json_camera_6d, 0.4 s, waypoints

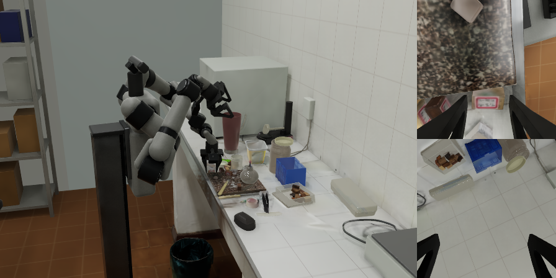R 78 -117 1577, 70 48 53, -6 -70 71, 89. L 13 141 1935, -1 95 32, -100 1 -6, 42. Camera 814, 0 -94 -34
{"right": {"position": [0.078, -0.117, 1.577], "rotation": [-0.708, 0.533, 0.463, -0.059, -0.698, 0.713], "gripper": 0.089}, "left": {"position": [0.013, 0.141, 1.935], "rotation": [0.062, 0.317, -0.946, -0.998, 0.006, -0.064], "gripper": 0.042}}

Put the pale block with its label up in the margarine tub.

{"right": {"position": [0.078, -0.117, 1.577], "rotation": [-0.708, 0.533, 0.463, -0.059, -0.698, 0.713], "gripper": 0.089}, "left": {"position": [0.014, 0.142, 1.933], "rotation": [0.058, 0.315, -0.947, -0.998, 0.009, -0.058], "gripper": 0.023}}
